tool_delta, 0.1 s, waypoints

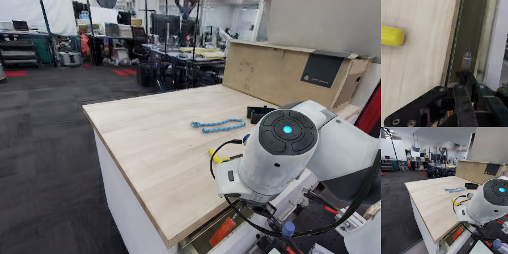R 188 417 349, 15 90 41, 73 18 -66, 9. Camera 397, 4 48 88, 100 -9 0

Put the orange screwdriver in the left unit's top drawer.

R497502505500500500491
